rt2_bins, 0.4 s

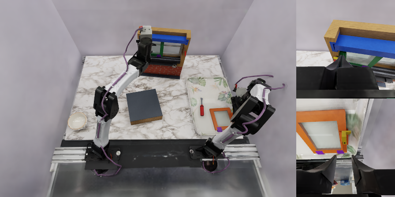R 205 -510 84, 1 -2 -100, 1 -100 2, 37. L 574 54 318, 100 4 -8, 4 -100 2, 0. Camera -167 47 949, 50 -1 -87, -2 -100 0

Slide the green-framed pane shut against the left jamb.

0 128 128 128 128 128 128 146 129 129 128 129 129 128 255
